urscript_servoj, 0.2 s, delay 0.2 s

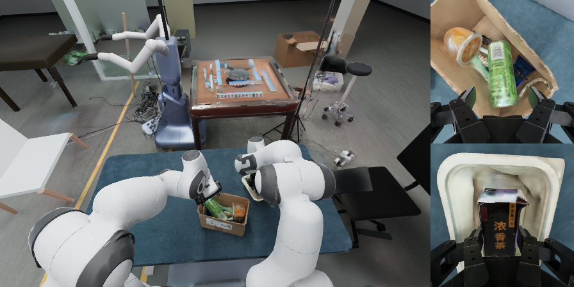R joints -7 27 5 -118 -11 131 -61, 526 -287 46, -24 -9 -97, 37 -93 0, 43. L joints -35 -6 4 -144 -15 139 85, 383 -17 187, -6 -18 -98, -50 86 -13, 72. Camera -89 -46 1090, 68 -1 -73, -5 -100 -3
servoj([-0.1272, 0.4773, 0.0888, -2.0676, -0.1900, 2.2934, -1.0584]) # right
rq_move(126) # right
servoj([-0.6135, -0.1052, 0.0628, -2.5060, -0.2695, 2.4254, 1.4906]) # left
rq_move(38) # left

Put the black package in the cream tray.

servoj([-0.1239, 0.4859, 0.0860, -2.0645, -0.1978, 2.2994, -1.0563]) # right
rq_move(93) # right
servoj([-0.6104, -0.1078, 0.0599, -2.5080, -0.2710, 2.4254, 1.4920]) # left
rq_move(39) # left
